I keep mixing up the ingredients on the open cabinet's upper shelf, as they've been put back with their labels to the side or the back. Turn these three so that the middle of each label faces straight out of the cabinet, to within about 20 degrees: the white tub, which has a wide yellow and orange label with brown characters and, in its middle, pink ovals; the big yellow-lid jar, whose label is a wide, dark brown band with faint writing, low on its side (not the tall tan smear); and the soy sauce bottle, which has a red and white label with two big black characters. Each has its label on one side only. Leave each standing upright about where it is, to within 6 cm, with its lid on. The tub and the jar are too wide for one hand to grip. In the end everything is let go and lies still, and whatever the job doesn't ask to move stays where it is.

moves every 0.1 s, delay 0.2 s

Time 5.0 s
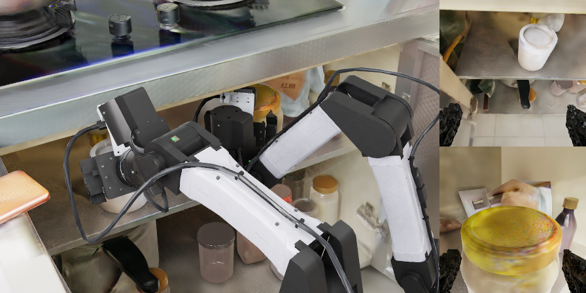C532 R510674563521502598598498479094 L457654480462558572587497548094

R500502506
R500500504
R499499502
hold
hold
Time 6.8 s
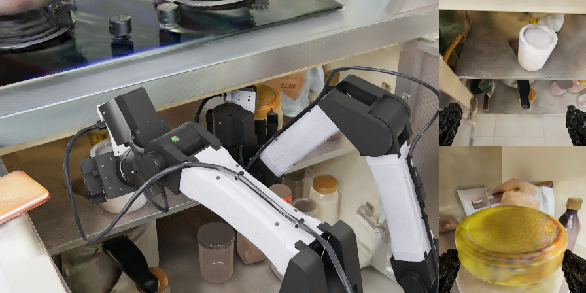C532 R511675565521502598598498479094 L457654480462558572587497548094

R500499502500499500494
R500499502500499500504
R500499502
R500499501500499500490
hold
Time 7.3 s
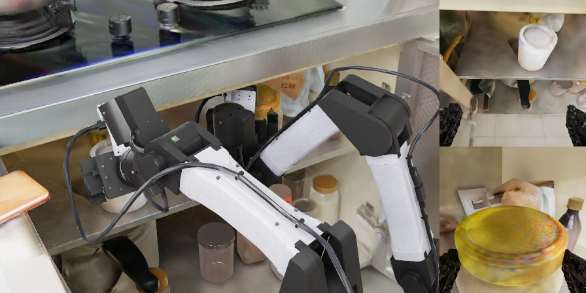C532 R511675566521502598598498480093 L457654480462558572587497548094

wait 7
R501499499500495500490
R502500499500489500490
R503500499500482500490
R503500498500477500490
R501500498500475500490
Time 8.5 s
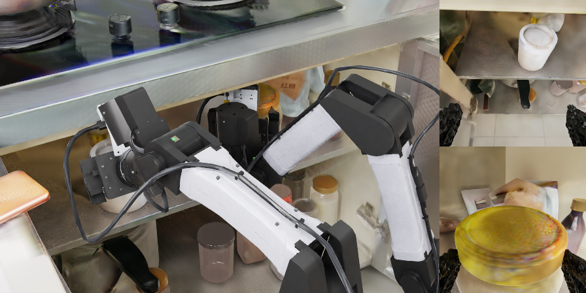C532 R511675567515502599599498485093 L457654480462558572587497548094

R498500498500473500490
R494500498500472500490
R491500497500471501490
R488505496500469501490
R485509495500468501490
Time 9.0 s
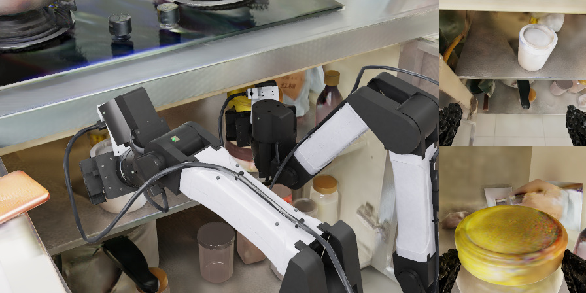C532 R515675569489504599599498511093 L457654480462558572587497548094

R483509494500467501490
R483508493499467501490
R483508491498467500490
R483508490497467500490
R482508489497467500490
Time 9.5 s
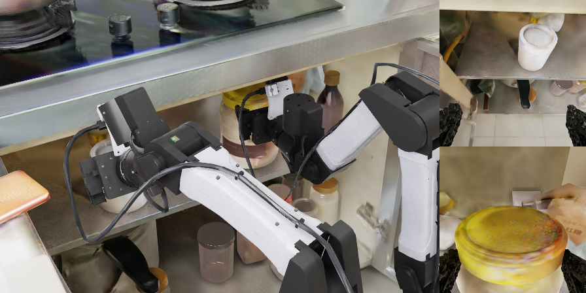C532 R515675573456502590590498544093 L457654480462558572587497548094

R482507489497467500490
R481507491497467500490
R480506493497467500490
R480506493496466500490
R481506492496466500490
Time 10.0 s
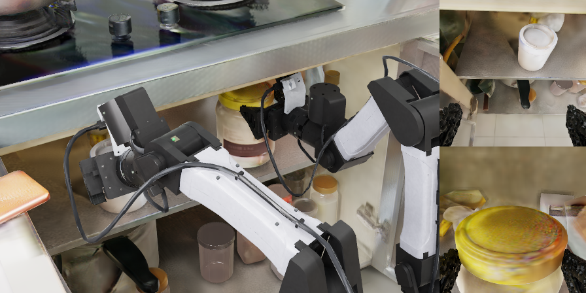C532 R515675576430502571571498570093 L457654480462558572587497548094

R483505491496466500490
R484505489496466500490
R485505486496474500490
R486505484496482501490
R487505484496488501490
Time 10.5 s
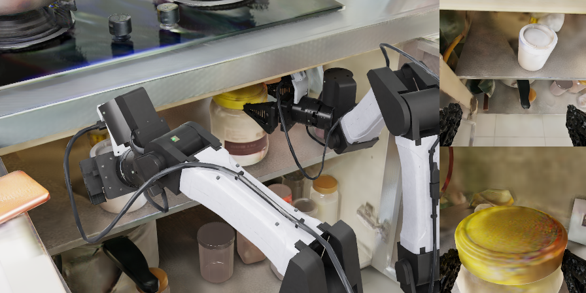C532 R514675579411502545545498589093 L457654480462558572587497548094

R488504487496491501490
R490504490496494501490
R491504492496495501490
R492504493496496501490
R492504493496496501490
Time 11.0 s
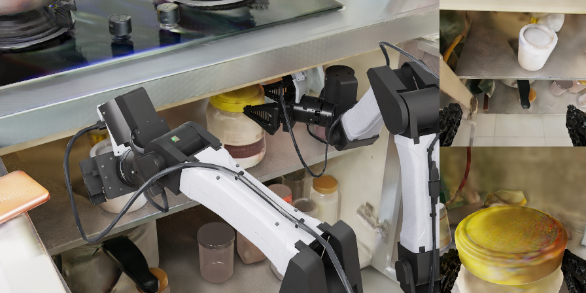C532 R512675577408502539539498592093 L457654480462558572587497548094

R493504494496497501490
R494504496496498500490
R496504497496499500490
R499504500496500500490
R501504501496501500490
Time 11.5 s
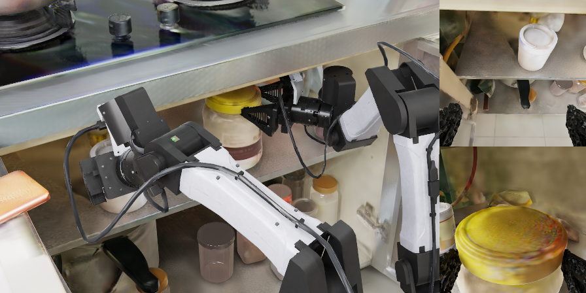C532 R510675575406502535535499594093 L457654480462558572587497548094

R502504502496501500490
R502504502497501500490
R502504502497501500490
R502504502497501500490
R501504502
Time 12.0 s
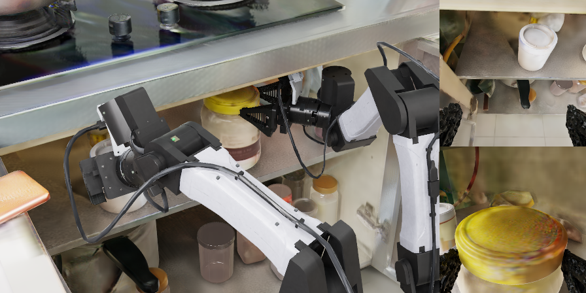C532 R510675574406502535535499594093 L457654480462558572587497548094

R501504502
R502504502
R502504501
R501504501
R501504501
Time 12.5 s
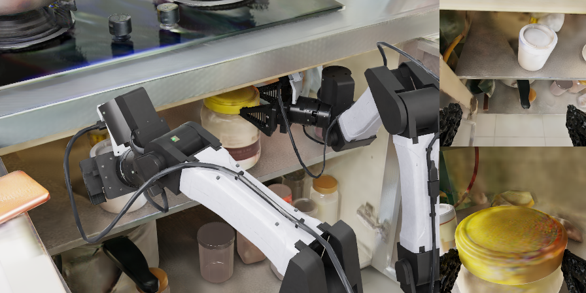C532 R510675574406502535535500594092 L457654480462558572587497548094

R501504501
R501503501
R502503502499501499514 L501508504501498501500
R502503502 L503515508501497502500
R514502498 L505523513502494504500
R526498495506502499500 L503520515505491506500
R539499492507508499500 L500518517509487508500
R546494491511514499500 L497518519511483508500
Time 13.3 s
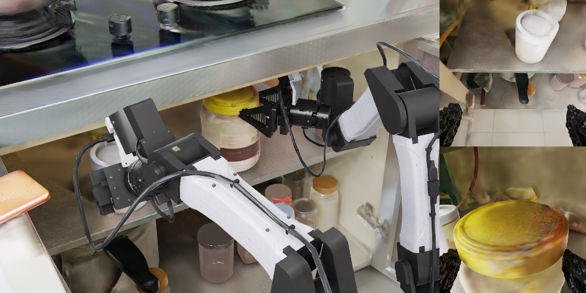C532 R511678573406505533534511593094 L461665483463561570588498548094

R544479496518520499495 L495517523512481509500
R541466504524525499495 L493514525514479509500
R539462511527529499493 L490511527515477509500
R541463515527531498500 L490512529515476509500
R543463518527533497494 L490511531515475509500
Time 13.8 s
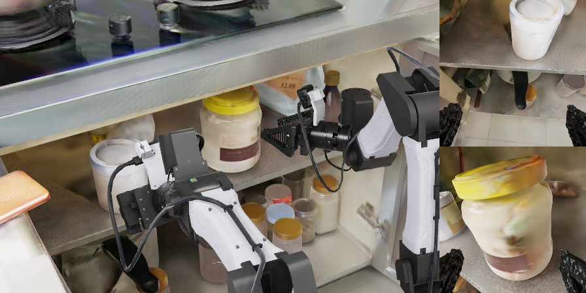C532 R523688568412512547548522585088 L465680492450555567581502559094

R545460520527534496500 L491511531515475509500
R545458521527535496495 L491507532516475509500
R544456521527535495500 L491501533518476509500
R544456521527535495494 L492500535517476509500
R543455520526534494500 L493495538517477509500
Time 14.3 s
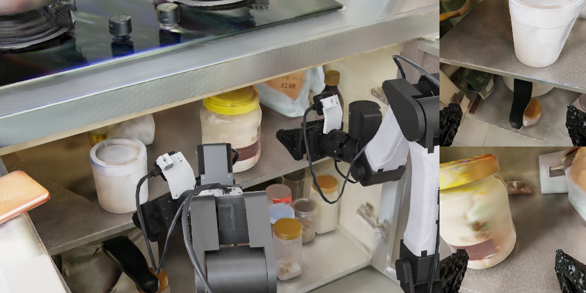C532 R534691571430514570571519567081 L466693504434549557568507573094

R540453519526534494494 L494488543518477510500
R540453519525534493500 L495486543518478510500
R540454520524534492495 L495487541516478510500
R541457520522535492500 L495489539513479510500
R541459522521535491495 L492495534511481509500
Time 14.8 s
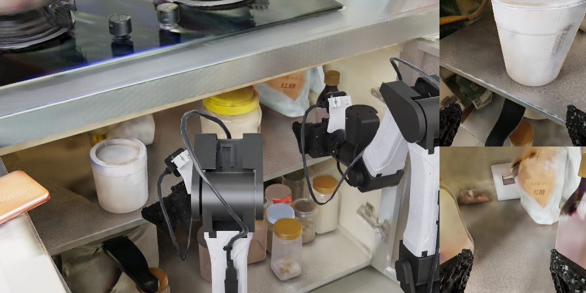C532 R544690578460512591592513538071 L466699522417535543547505588094

R539458523520534491500 L490503525507484507500
R534455519520528491500 L491506511503488506500
R528452519520521492500 L490507503501491505500
R522451519518516492500 L490506500500494504500
R518451520517512492500 L490506502501495503500
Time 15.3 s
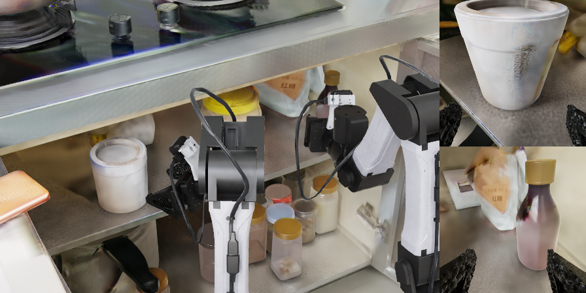C532 R553690584488510599599508511067 L464701534409527533534499594094

R517454518516511491500 L490505503501495503500
R517462515514510491500 L489503503501495503500
R517468513512509490500 L489501503501496503500
R517468512511509490500 L489500502501496503500
R518466512511510490500 L490501502501496503500
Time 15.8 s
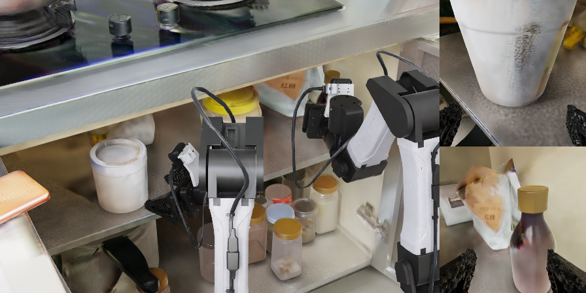C532 R552685590492505600599509508067 L463705535409526531532499595094

R519466512511510490500 L490503502500496503500
R519470510510510490500 L491503501500496502500
R520472507510509490500 L492501501500496502500
R519473505510509490500 L493498501500497502500
R519472505510509490500 L494498501500497502500
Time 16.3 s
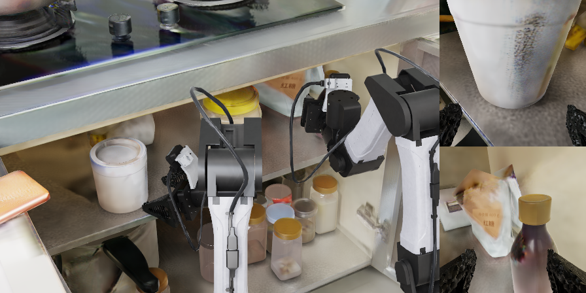C532 R552684593493504600599509507067 L462706535408525531532499595094

R518471504510508490500 L494499500500497502500
R518471504510508490500 L494499500499497502500
R516473503510507491500 L494498499499497502500
R510475501509505492500 L496498499499498502500
R504478499508503493500 L498499499
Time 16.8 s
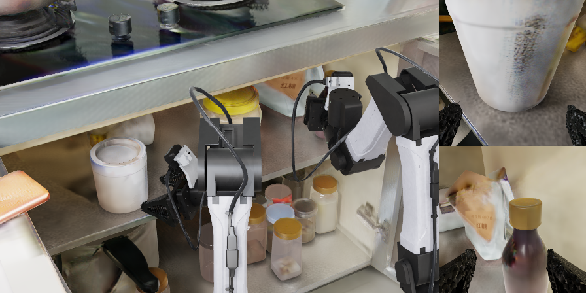C532 R556682594498502600600506502067 L461706536408525530530498595094

R502482499506501495500
R500486499505500497500
R499490499503500498500
R499493499
R499495499
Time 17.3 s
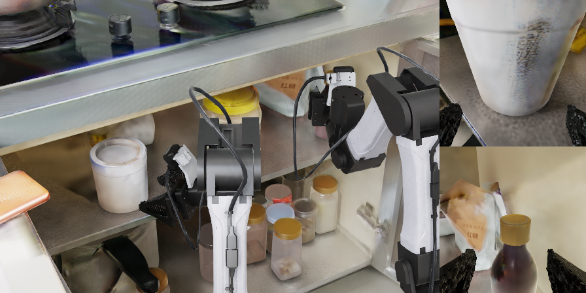C532 R557678595501496600600499499067 L460706536407524528529500596094

R499497499
R499498499
hold
hold
hold
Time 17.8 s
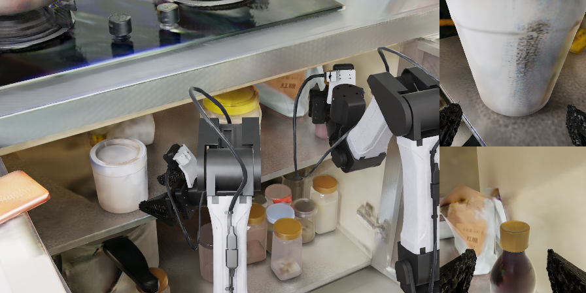C532 R557677595501495600600499499067 L460706536407523528529500596094

hold
R501501504 L493502504
R503501509 L485504508
R503501514 L482504508
R503506517 L483504508
R502514519496499499500 L488502508
R499523520494498499500 L491500510501503499500
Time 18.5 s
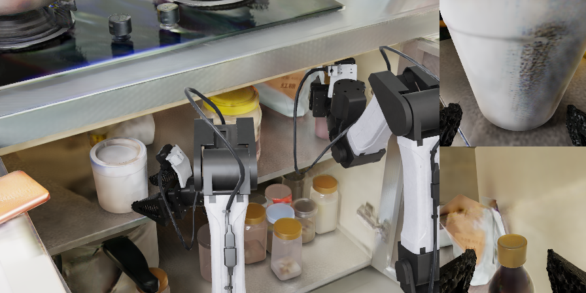C532 R558671597503490599600501498067 L454707536406522525526500597094

R497530520492498498500 L493501509501503498500
R496532519491497498500 L493501508501503498500
R496532517491497498491 L494502506500503498500
R497532516491497498491 L495503505
R497533513490497498487 L495503504
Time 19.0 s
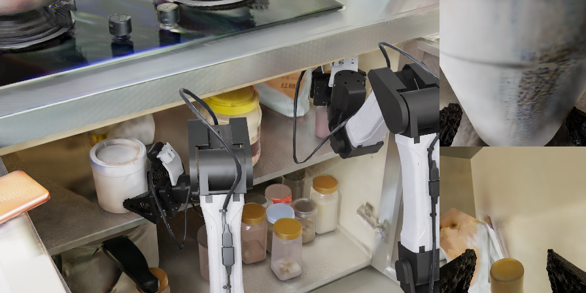C532 R559668602504487599600502497062 L451706538406523527527499596094

R496534512490497498491 L494503504
R496533509490497498480 L494503504
R496534509491497498484 L494503503
R496534508491497498484 L495503503500501499491
R496533507491497498492 L495503503500501499491
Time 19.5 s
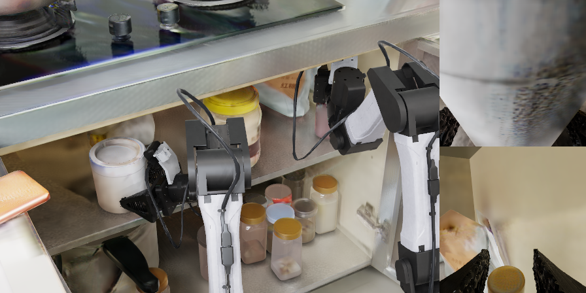C532 R559668604503487599600501497035 L450706539407523527528499596094

R497532507491498498500 L496503503500501499486
R498532507491498498500 L496503502500502499486
R499530506491499498500 L497502501500507499487
R500527504491499498500 L497502501500513499490
R499525501491501498500 L498501499500519499490
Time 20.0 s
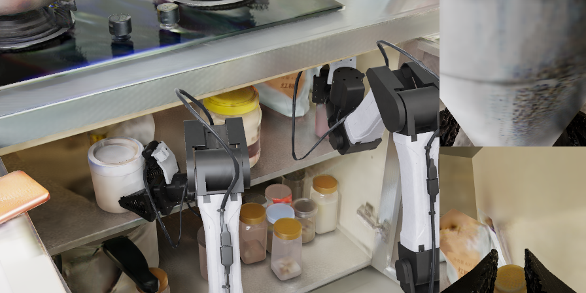C532 R558669605502487599600501498027 L449706540407523528528499596091

R498524500491502498500 L499500497499525499490
R497523498491505499500 L499499497499528498490
R495522496491508499500 L500499499499531498490
R496523494491513499500 L503499501499532498490
R494524492491516499500 L506499502499533498490
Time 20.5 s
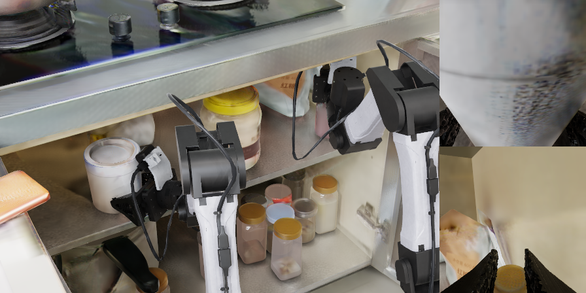C532 R558669605503487599600502497027 L446706538415522547548499587091

R493525491491517498500 L509499504499534499490
R492525490492518497500 L512499504499535499490
R492524489492518497500 L515499505499536499490
R492523488492518496500 L517499504499536499490
R493523487492518496500 L519499504499537499490
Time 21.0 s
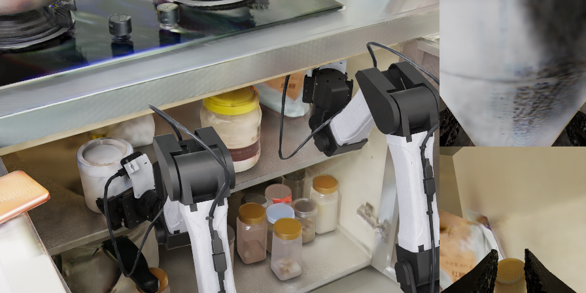C532 R556670603523489597597505478027 L442706537433523571573499569091

R494522486492519496500 L522499504499538499490
R494521486492519496500 L523499503499538498490
R494517485493519496500 L525499502499538498490
R497507488495514497500 L526499502499530498490
R499499488498514498500 L526499503499528498490
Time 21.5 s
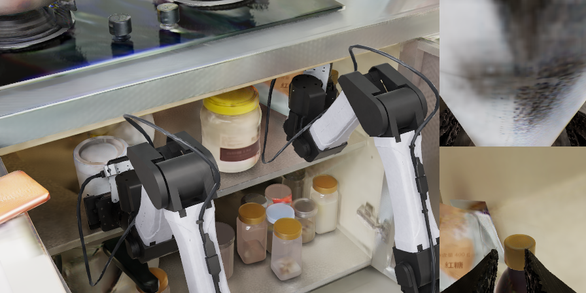C532 R553676599540493591592501460027 L439706537460523589591499541091

R499499488498514498500 L525499504499528498490
R496500489498513498500 L523499504499528498490
R495502489499511498500 L522499505499531498490
R496500489499510499500 L522500505500534498490
R497499491500508500500 L522500505500536498490
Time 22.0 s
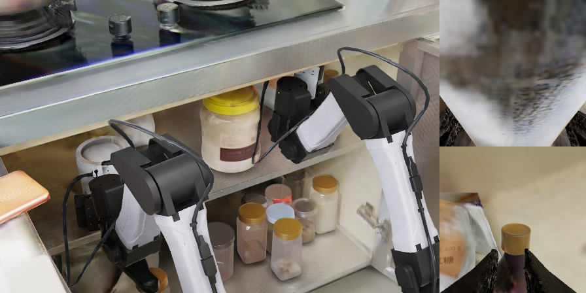C532 R552676597552494585585498448027 L439706537481524595598499520091

R497497492501505501500 L523500503501537498490
R497497493502503501500 L526500501500530498490
R496497494 L528500499500523497490
R495497494 L529500497500517497490
R495497495 L525500498501514497490
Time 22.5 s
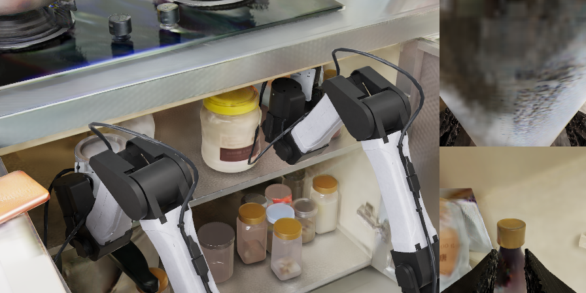C532 R553677596557495582582498443027 L437706539506525597600500494090

R495497495 L523499498501512497490
R495497496 L521499498501511497490
R497498497 L518499498501509497490
L514499498500507497490
L511499499500505498490
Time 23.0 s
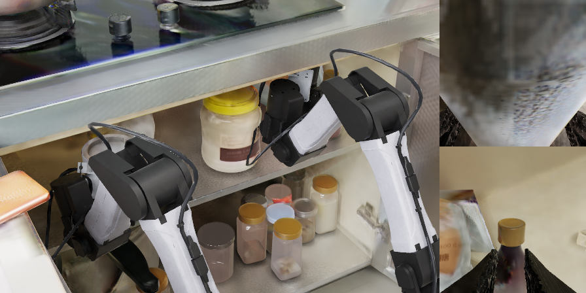C532 R551676594558494581582499442027 L441706539513524596599499487090

L507499499500503498490
L505499500
L503499500
hold
hold
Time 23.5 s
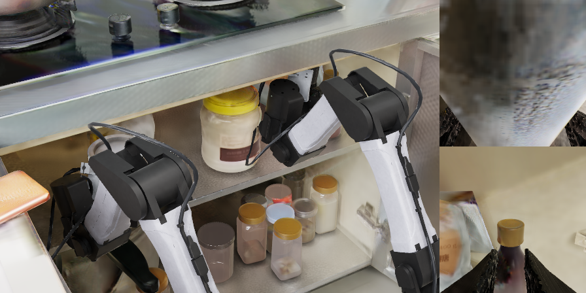C532 R551676594558494581581499442027 L443706538518524595598499482090

hold
R500500501499500499538
R500500501499500500538
R500501500499500500519
hold
hold
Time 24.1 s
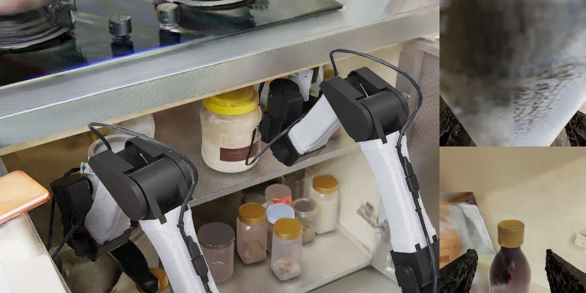C532 R551676594558493581581499442064 L443706538518524595598498482090

hold
hold
hold
R496500493
R492499487
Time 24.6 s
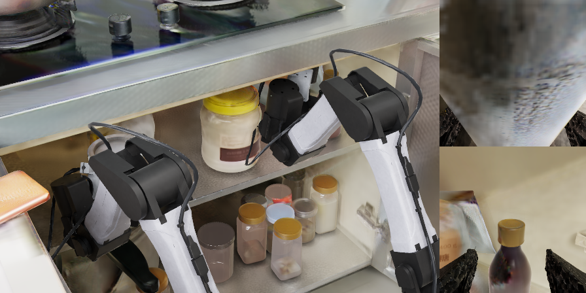C532 R551676594558494581581498442064 L443706538518524595598497482090

R489499483
R493499485
R497497486
R500494487
R500493486503501501500
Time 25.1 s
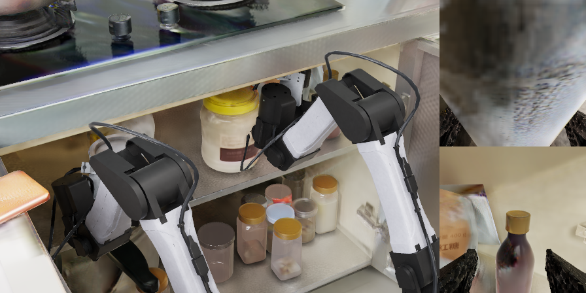C532 R547678592557495582582496443064 L444706538518524595598497482090

R498491486503501501500
R499490486503501501500
R499490486503501501500
R500491487503501501500
R502490490503501502500
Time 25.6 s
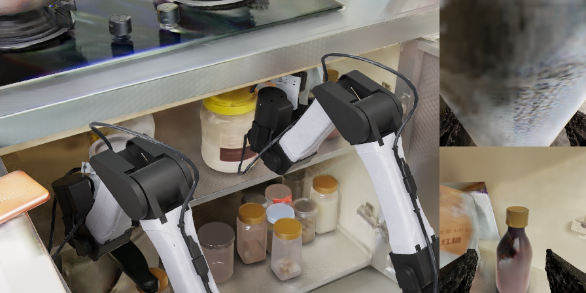C532 R545679588557495582582495442064 L444706538518524595598497482090

R503490492503501502500
R505491493503501502500
R504491494503500501500
R504491494503500501500
R503490495503500502500
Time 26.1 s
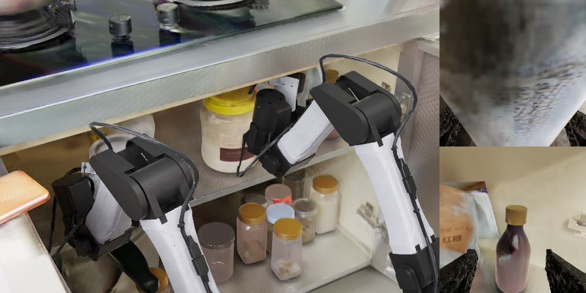C532 R544679587558495581581495442064 L444706538518524595598497482090

R502490496503500502500
R501491498
R500496499
hold
R499502500
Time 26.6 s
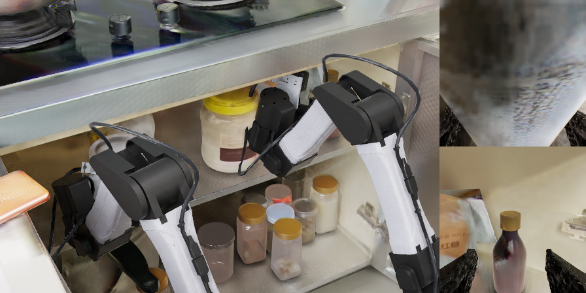C532 R545676586559494581581499441064 L444706538518524595598497482090

R500503500
R500502500
hold
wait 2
R502501503499499500500 L498500500500499500514
R504501506500497500500 L497500500500499500505
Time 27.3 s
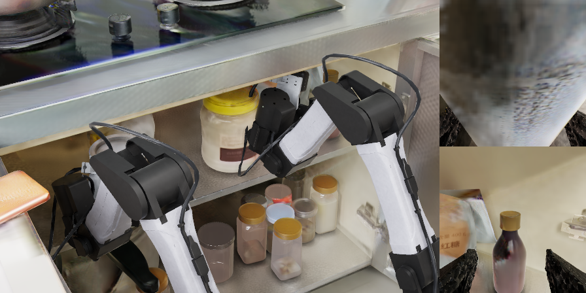C532 R545676585559494581581499441064 L444706538518524595598497482090

R505501508499496499500 L495490489
R506501510499495499500 L493478479
R505500510499496500500 L493475479
R507501512500496500500 L494467480503498503500
R507501512500495500500 L499466481503496502500
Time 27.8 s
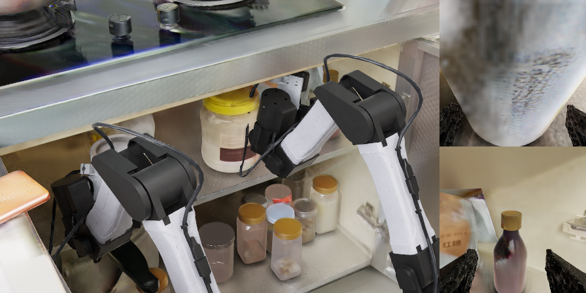C532 R546676586557494582582498443064 L443703534516526595599495485094

R508502514499493499500 L506477486502490501500
R510502516499492499500 L505485493502484502500
R511500518499491500500 L504494500501479502500
R510501518500490500500 L504494505503477503500
R509502518499490500500 L501487508505475504500
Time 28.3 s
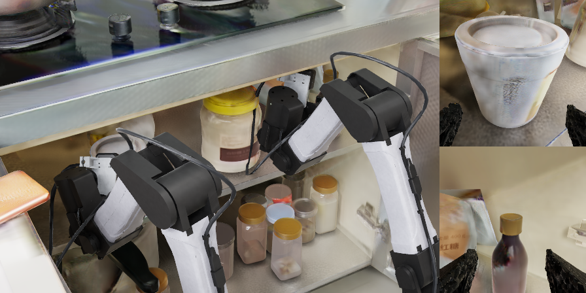C532 R549676589552493585585498447064 L446698527504528596600494498094

R508502518499489501500 L496481508507473506500
R506502514499489501500 L494478508507472506500
R504501509499489501500 L494478507508472506500
R502502506500490501500 L493479507508471506500
R502501505500490501500 L493479507508470505500
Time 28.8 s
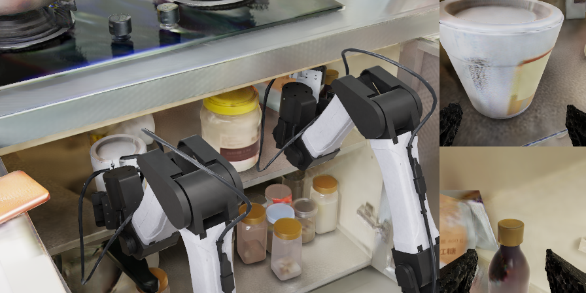C532 R553676593544494590590497456064 L453700528479532592597496524094

R503501505500490501500 L493479506508470505500
R504499505500490502500 L493478505509470505500
R504498504501491502500 L491478506509470504500
R503498504501491502500 L491478507509469504500
R503500504500490502500 L491478510509469504500
